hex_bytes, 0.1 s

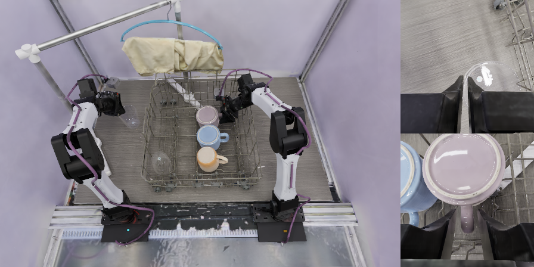R 81 853 577, -78 62 0, 6 7 100, 37. L -376 812 598, 31 70 65, 94 -11 -32, 8. Camera 953, -2 87 50, 100 2 0

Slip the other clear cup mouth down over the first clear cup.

8018057B17FC7FD7F393B87481F790800800800FFF
